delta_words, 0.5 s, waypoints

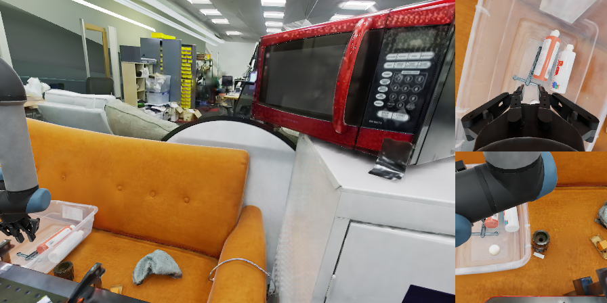R -741 675 711, 5 99 10, 98 -7 17, 31. Camera 788, 3 34 94, 100 -8 0

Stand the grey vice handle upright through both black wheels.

R left 5 down 21 near 7 tipaway 4 cw 20 tipleft 4
